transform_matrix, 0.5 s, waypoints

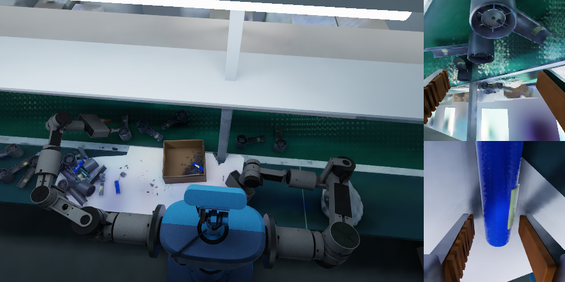R 250 -84 21, -16 19 -97, -76 -65 -1, 31. L 539 562 143, 55 -47 -69, 66 75 2, 68. Camera -178 -2 1203, 54 4 -84, 9 -100 1
right matrix: 0.636 -0.756 -0.156 0.250 -0.731 -0.655 0.191 -0.084 -0.247 -0.007 -0.969 0.021; gripper: 0.031
left matrix: -0.512 0.657 0.554 0.539 0.464 0.754 -0.465 0.562 -0.723 0.019 -0.691 0.143; gripper: 0.068

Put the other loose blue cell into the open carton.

right matrix: 0.630 -0.760 -0.161 0.250 -0.734 -0.650 0.197 -0.083 -0.254 -0.006 -0.967 0.018; gripper: 0.011
left matrix: -0.511 0.657 0.554 0.540 0.465 0.753 -0.465 0.562 -0.723 0.020 -0.690 0.143
